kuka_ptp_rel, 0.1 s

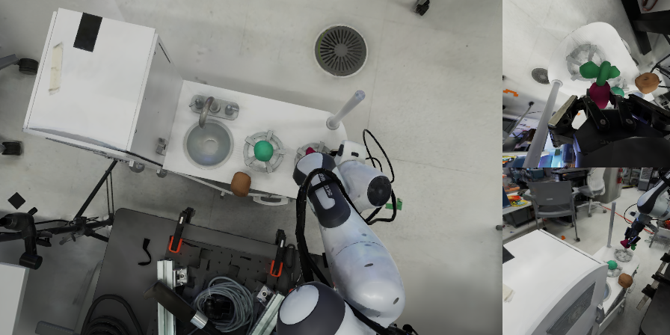R joints -42 66 22 -99 9 163 -89, 599 -157 128, 20 34 -92, -76 65 7, 43. Camera 434 -4 1351, 8 2 -100, 28 -96 0

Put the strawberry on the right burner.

PTP_REL {A1 0.03, A2 1.67, A3 -0.04, A4 1.71, A5 -0.46, A6 -0.12, A7 0.00}
GRIP(3.9)
